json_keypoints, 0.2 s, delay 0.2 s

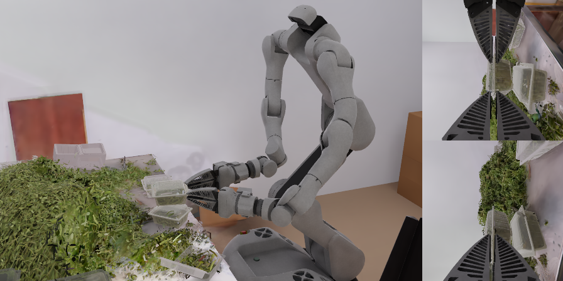R 553 157 129, 99 13 -2, -2 0 -100, 8. L 576 251 131, 73 -68 -2, -2 1 -100, 10. Camera 1027 1683 884, -32 -88 -34, -94 35 0
{"right": {"points": [434.5, 141.7, 131.9, 553.8, 157.4, 143.2, 553.1, 157.4, 115.4]}, "left": {"points": [487.8, 332.1, 133.3, 575.7, 250.8, 116.1, 576.1, 250.5, 146.0]}}

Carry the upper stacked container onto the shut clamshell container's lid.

{"right": {"points": [434.6, 141.6, 110.4, 553.8, 157.3, 119.3, 553.3, 157.3, 95.9]}, "left": {"points": [487.6, 332.5, 112.0, 575.5, 251.1, 98.3, 575.9, 250.9, 121.4]}}
